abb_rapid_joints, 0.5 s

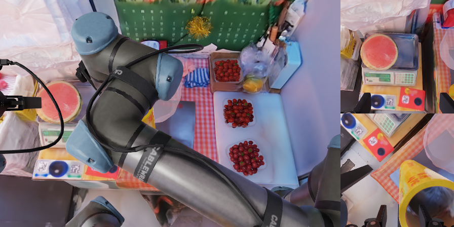R joints -28 -98 -76 -98 91 17, 365 114 372, 0 0 -100, 71 -70 0, 46. L joints -45 -54 -111 -85 72 40, 373 372 426, 48 0 -88, 2 -100 1, 88. Camera 76 -8 979, 44 -1 -90, 0 -100 1
T_ROB_R: MoveAbsJ [-27.8,-97.6,-75.9,-97.9,91.3,16.9], vmax, fine, tool0;
T_ROB_R: g_MoveTo 46.0;
T_ROB_L: MoveAbsJ [-45.3,-53.6,-110.5,-84.8,72.0,39.8], vmax, fine, tool0;
T_ROB_L: g_MoveTo 87.6;

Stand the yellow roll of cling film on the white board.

T_ROB_R: MoveAbsJ [-27.7,-97.3,-79.6,-94.4,91.3,16.9], vmax, fine, tool0;
T_ROB_R: g_MoveTo 44.2;
